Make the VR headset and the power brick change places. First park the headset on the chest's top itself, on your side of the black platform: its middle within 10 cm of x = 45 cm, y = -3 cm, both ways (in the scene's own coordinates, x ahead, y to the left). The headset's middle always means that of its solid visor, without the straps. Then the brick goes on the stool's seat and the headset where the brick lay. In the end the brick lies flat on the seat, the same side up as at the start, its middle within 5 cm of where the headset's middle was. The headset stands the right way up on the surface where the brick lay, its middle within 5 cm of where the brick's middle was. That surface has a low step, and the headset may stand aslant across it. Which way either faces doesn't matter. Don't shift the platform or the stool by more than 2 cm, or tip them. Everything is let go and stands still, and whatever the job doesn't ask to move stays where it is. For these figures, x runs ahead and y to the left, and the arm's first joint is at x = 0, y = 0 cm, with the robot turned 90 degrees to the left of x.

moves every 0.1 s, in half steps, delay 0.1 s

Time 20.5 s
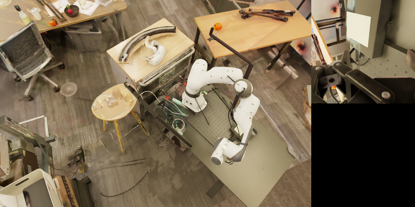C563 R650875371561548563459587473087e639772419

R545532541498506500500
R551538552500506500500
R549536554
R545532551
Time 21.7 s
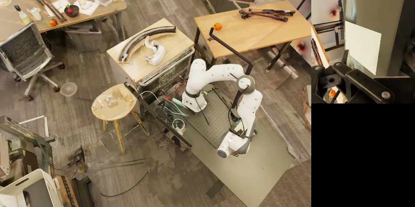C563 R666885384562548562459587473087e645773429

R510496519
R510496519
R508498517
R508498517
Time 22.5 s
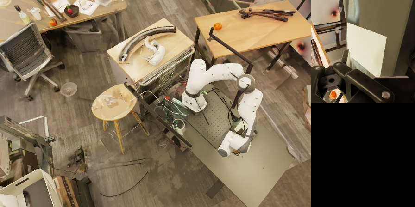C563 R668885385563548561459587474087e646772430

R502500516
R502500516
R502500514
R501500512
R501500510
R501500508
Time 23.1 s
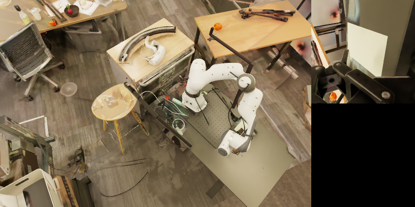C563 R668885386563548561459587474087e645771431

R501500506
hold
hold
hold
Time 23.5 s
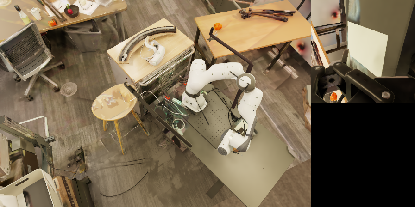C563 R669885387563548561458587474087e646771431

hold
R498500500498500500460
R498500500498500500460
R498498500500500500460
R502492498500500498460
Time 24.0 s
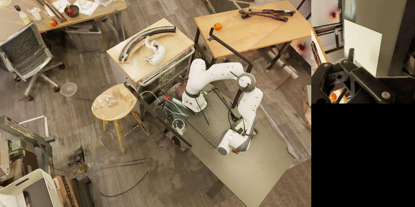C563 R668886388563549560457587474063e646771431

R501488494500500498460
R501488492500500498460
R501488492500500498460
R499490492500500498460
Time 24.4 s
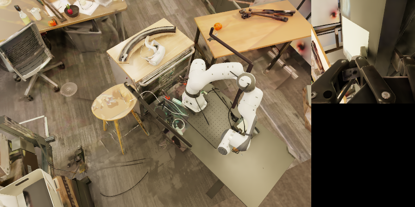C563 R669885388563549560458587474041e646770432

R497484494500500498460
R498476498500500500460
R500458502
R503442508
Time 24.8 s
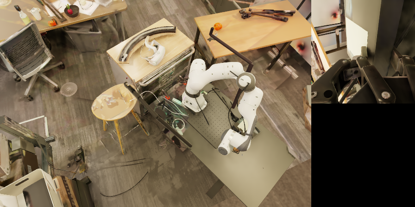C563 R669883387564549560459587473039e645769433

R506426515
R511414521504500501463
R506412519504502501465
R502412516506502501468
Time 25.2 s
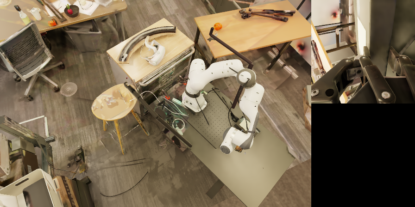C563 R671874387563550560459587471032e644764436

R495422511506502501469
R495428507506502499469
R497446506506502499490
R499458508508502499490
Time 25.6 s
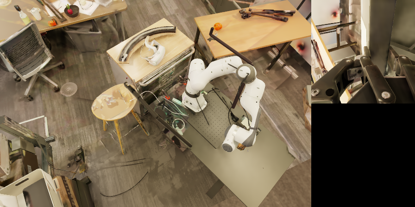C563 R670867387562551559458586470031e643758439

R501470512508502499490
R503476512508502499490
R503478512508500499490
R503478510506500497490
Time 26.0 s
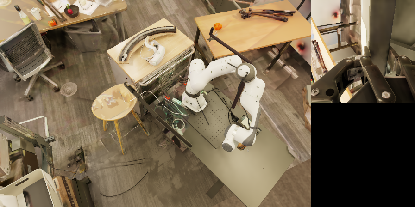C563 R669866387563551559458586471031e642756439

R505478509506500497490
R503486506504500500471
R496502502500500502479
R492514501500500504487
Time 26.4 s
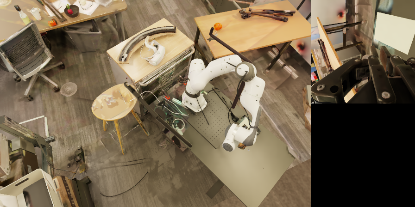C563 R671861388564547561460588474003e641755439

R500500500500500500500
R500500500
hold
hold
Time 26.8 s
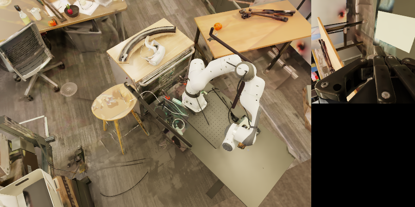C563 R670861389564547561460588475000e641754439

R488518487500498500540
R475534477500496502540
R459556463498494502540
R447576450498492502540
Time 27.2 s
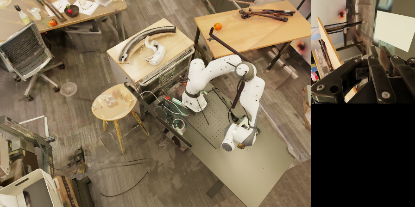C563 R668862387564547560459588475023e641756437

R445584446498490502540
R447588448498488502540
R463570464500488502540
R481550478500490500536
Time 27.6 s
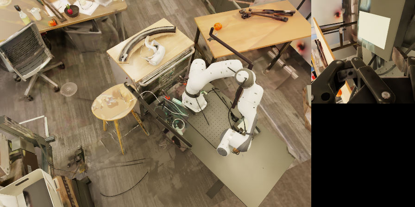C563 R661871381563548561458587474061e641761430

R493532491500490500526
R500522496498492498517
R501518496498492498507
R500518496498492498500
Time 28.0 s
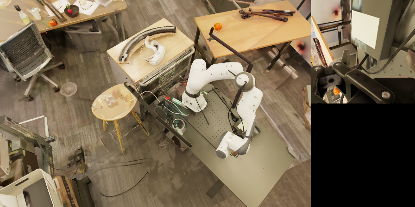C563 R660872380562548562458587474087e641765427

R500518496500494500500
R498514496
R496510497
R498502496
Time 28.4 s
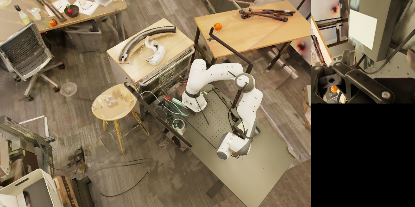C563 R660875380560549564459587472087e642767426

R500496498
R502494498
R502494500
R502494502
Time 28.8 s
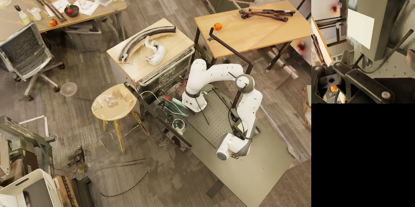C563 R660875379560548564459587472087e642768426

R502494502
R502494502
R502494502
R502494502
R502496502
R502496502
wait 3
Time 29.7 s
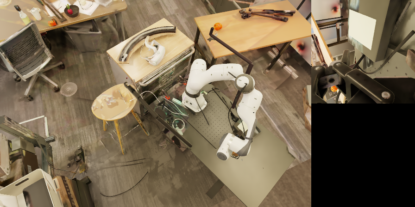C563 R660875379560548564460587472087e642767426

hold
hold
hold
hold
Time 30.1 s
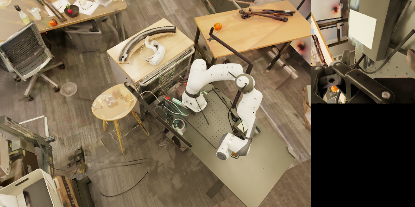C563 R660874380560548564459587473087e642767426

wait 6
R515510510498506500500
R531518524500510502500
R547526535500514502500
R555532542502514500500
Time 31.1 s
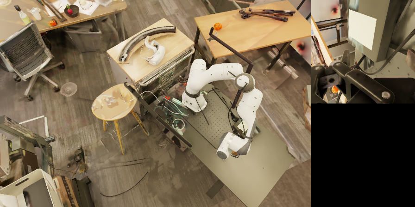C563 R662876382561549562457587474087e643767428

R553534540500510500500
R548534532500508498500
R541530523500506498500
R536526518500506498500
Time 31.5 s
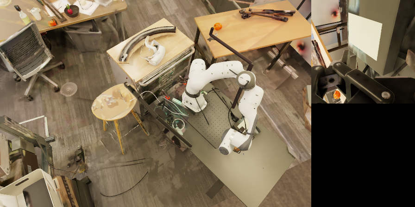C563 R669881389562549561456586476087e645767433

R532522512500506498500
R530520510498506496500
R523516505498506496500
R516510500
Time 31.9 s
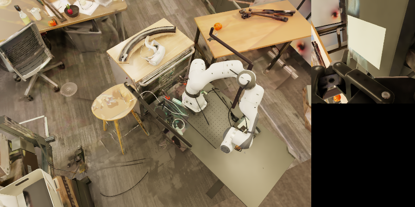C563 R673883391563549561456587476087e645767434

R510506497
R507504493
R507504493
R507504493
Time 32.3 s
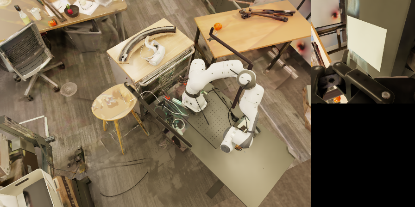C563 R673884391563549560456587476087e646767435

R505504495
R504504498
R502504500
hold
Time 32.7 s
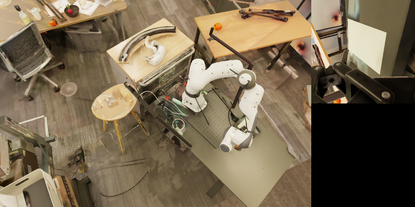C563 R674884391565548559456587476087e646767435

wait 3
R500504500
R502506502
R504506503
R504508503
R504508503
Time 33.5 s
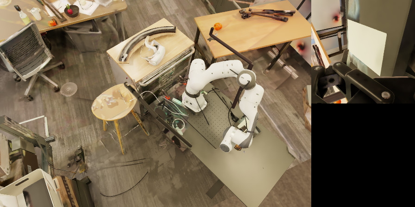C563 R675885391565548559457587477087e646767435

R504508503
R506506503
R507504505
R507504505
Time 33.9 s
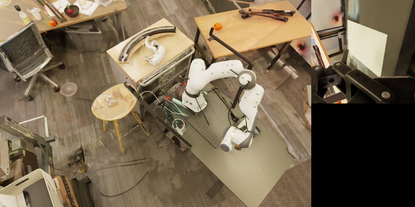C563 R675885392565548559457587477087e646767435

R509504507
R507504507
R507504507
R507504507
R507504507
R507504507
R505504507
R505504505
R505504505
R505504505
R502504504
R500504504
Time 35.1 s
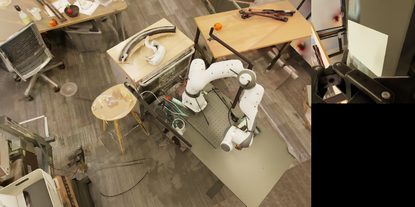C563 R676885392565548559457587476087e646767436

R500504502
R498504500
R498504500
R498504500
R498504500
R498504500
R498504500
R498504500
R498504500
R498502500500500502460
R498500500500500502460
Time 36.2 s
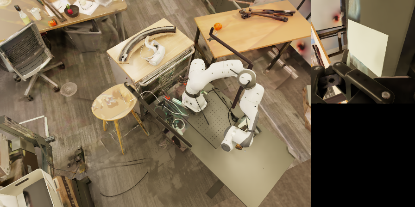C563 R676885392565548559457587476084e646767436

R500498502502498502460
R500492500502500500460
R502486498502500498460
R503482494502500498460
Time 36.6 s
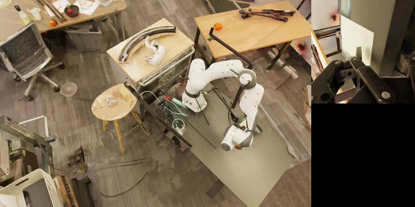C563 R676887394564550559456586476044e647768436

R503478494502500498460
R503478494502500498460
R503472494502500498460
R503464496
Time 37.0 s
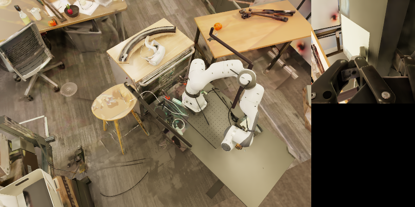C563 R676887394564549559456586476043e647768437

R506454499
R508444503
R509436507502500500460
R507430511502502500461
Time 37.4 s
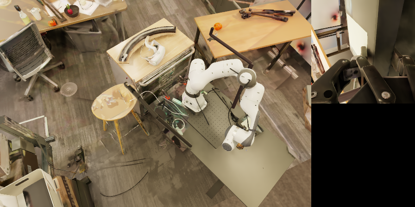C563 R678884393564550559456586475039e646766438

R508432513504502500461
R506434513504502498462
R501448510504502498464
R497460506502502498465
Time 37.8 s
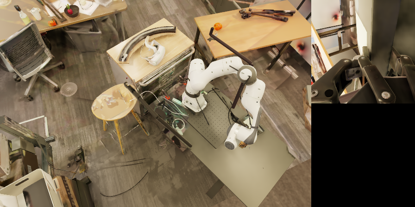C563 R680878395564549559456586475035e646763441

R494468503502502500466
R492472501
R492474501
R492474501
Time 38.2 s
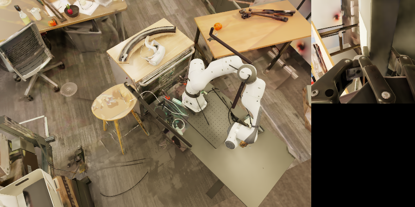C563 R680877395564549559456586475034e645761442

R492476501
R494480501
R498488500502502498469
R504490501501500496469
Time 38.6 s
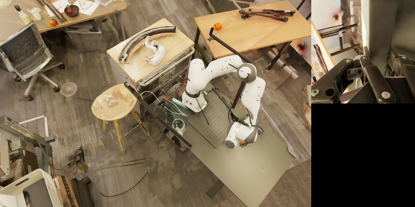C563 R678875395564550559455586476032e644759442

R506494503501500496469
R508494501
R506496501
R506498501
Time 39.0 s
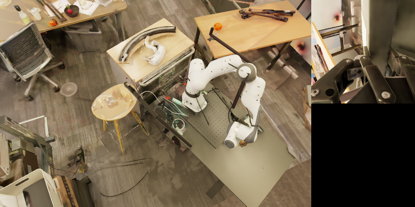C563 R679874395564549559455586476032e644758442

R504498501
R504500501
hold
hold
hold
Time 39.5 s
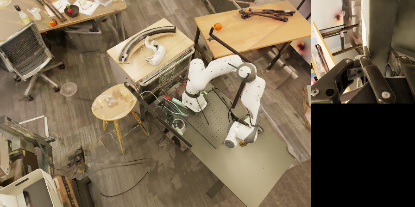C563 R679874396564549559456587477032e644758442

hold
R501502496
R500502496
R500502496
